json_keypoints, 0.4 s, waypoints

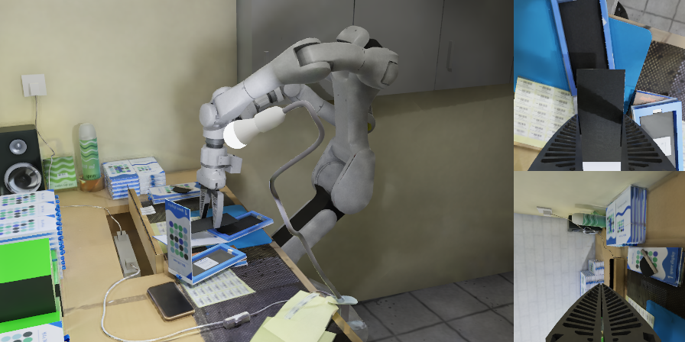R 434 -253 268, 92 0 -38, -38 0 -92, 0. L 554 140 79, 10 3 -99, -26 97 0, 71. Camera 972 1679 820, -33 -88 -34, -94 35 0
{"right": {"points": [322.7, -252.5, 313.9, 437.4, -252.7, 277.1, 429.7, -252.7, 258.6]}, "left": {"points": [542.1, 136.1, 198.5, 542.6, 183.4, 79.3, 566.2, 95.7, 79.1]}}

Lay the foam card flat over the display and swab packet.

{"right": {"points": [322.7, -252.4, 313.9, 437.3, -252.5, 277.2, 429.7, -252.5, 258.7]}, "left": {"points": [565.7, 262.3, 198.4, 562.2, 308.0, 79.2, 600.7, 229.5, 80.1]}}
